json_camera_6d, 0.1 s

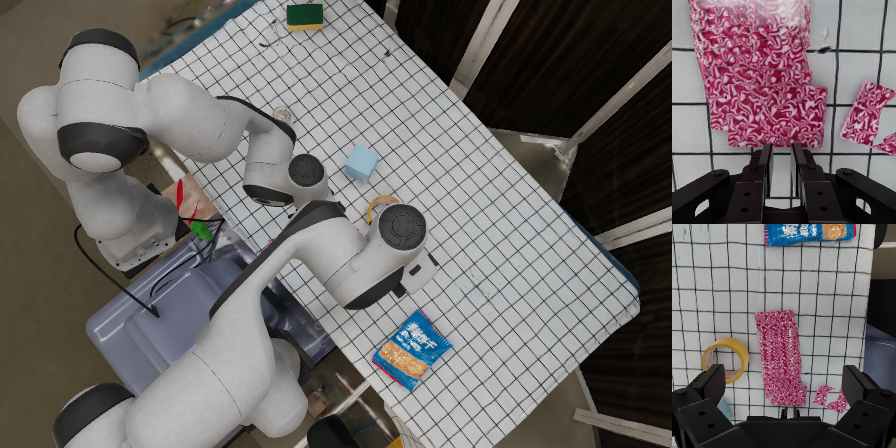R 94 71 1041, 0 20 98, -77 63 -13, 85. L -62 -30 1338, -1 23 97, -78 61 -15, 15. Camera 1345, 0 -23 -97
{"right": {"position": [0.094, 0.071, 1.041], "rotation": [0.643, 0.749, -0.157, -0.766, 0.630, -0.131], "gripper": 0.085}, "left": {"position": [-0.062, -0.030, 1.338], "rotation": [0.628, 0.757, -0.178, -0.778, 0.609, -0.152], "gripper": 0.015}}

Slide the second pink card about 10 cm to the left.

{"right": {"position": [0.094, 0.071, 1.041], "rotation": [0.643, 0.749, -0.157, -0.766, 0.630, -0.131], "gripper": 0.085}, "left": {"position": [-0.054, -0.035, 1.342], "rotation": [0.627, 0.758, -0.177, -0.779, 0.610, -0.147], "gripper": 0.015}}
